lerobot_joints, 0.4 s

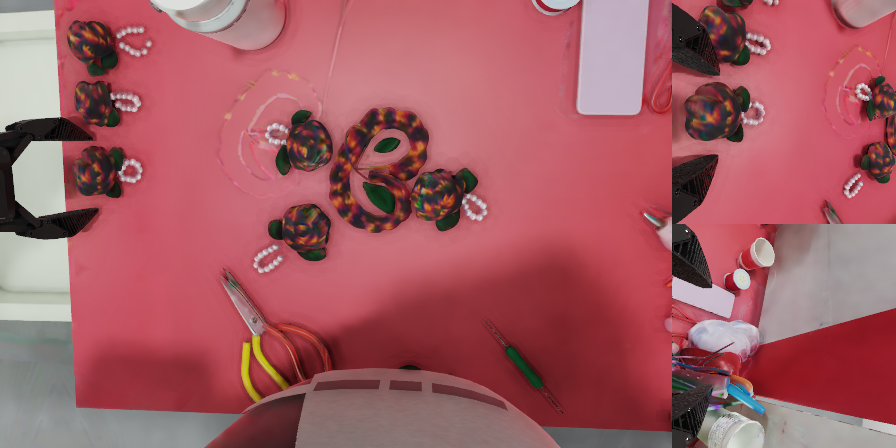R joints 58 -8 -49 -159 -30 44 32, 264 -351 255, 79 18 -59, 23 -97 0, 92. L joints -22 85 -78 -90 18 -22 -33, 211 369 15, 1 -55 -84, -100 -3 0, 79. Camera 282 -24 870, -15 12 -98, -1 -99 -12
{"right_j1.pos": 58.4, "right_j2.pos": -7.8, "right_j3.pos": -49.0, "right_j4.pos": -158.6, "right_j5.pos": -29.6, "right_j6.pos": 44.2, "right_j7.pos": 31.9, "right_grip.pos": 100, "left_j1.pos": -22.2, "left_j2.pos": 85.4, "left_j3.pos": -77.5, "left_j4.pos": -89.5, "left_j5.pos": 18.3, "left_j6.pos": -22.0, "left_j7.pos": -32.6, "left_grip.pos": 85}

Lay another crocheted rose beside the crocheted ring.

{"right_j1.pos": 58.4, "right_j2.pos": -7.8, "right_j3.pos": -49.0, "right_j4.pos": -158.6, "right_j5.pos": -29.6, "right_j6.pos": 44.2, "right_j7.pos": 31.9, "right_grip.pos": 100, "left_j1.pos": -22.2, "left_j2.pos": 85.4, "left_j3.pos": -77.6, "left_j4.pos": -89.4, "left_j5.pos": 18.3, "left_j6.pos": -22.1, "left_j7.pos": -32.7, "left_grip.pos": 42}
